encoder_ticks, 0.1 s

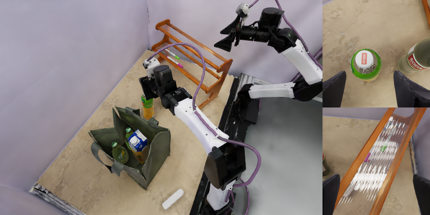R joints -13 40 68 -37 -11 -8, 244 -328 398, 99 -2 -17, 0 -99 11, 90. L joints -35 105 98 -20 -1 -3, 446 -5 274, 73 -49 -47, -54 -84 3, 59. Camera 177 438 874, 25 -50 -83, -90 -44 0
1903,2503,2819,1628,1918,1956,90,1655,3243,3166,1816,2035,2018,59

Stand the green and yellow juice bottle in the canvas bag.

1903,2503,2819,1628,1918,1956,90,1666,3269,3147,1843,2032,2044,58
